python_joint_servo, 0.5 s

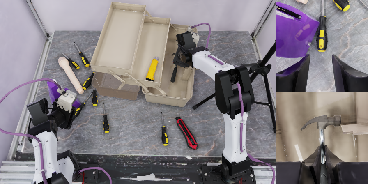R joints 19 125 94 -21 12 34, 517 -137 60, 65 3 -76, -24 -94 -23, 8. L joints 27 47 22 -25 32 44, 225 340 77, 73 -23 -64, -42 -90 -15, 38. Camera -169 17 962, 50 3 -87, 2 -100 -3
right.servo_j([0.328, 2.176, 1.649, -0.360, 0.205, 0.586])
right.gripper.move(0.008)
left.servo_j([0.474, 0.813, 0.384, -0.441, 0.564, 0.769])
left.gripper.move(0.038)

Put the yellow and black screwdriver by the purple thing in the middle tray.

right.servo_j([0.354, 2.243, 1.647, -0.213, 0.228, 0.623])
right.gripper.move(0.000)
left.gripper.move(0.037)
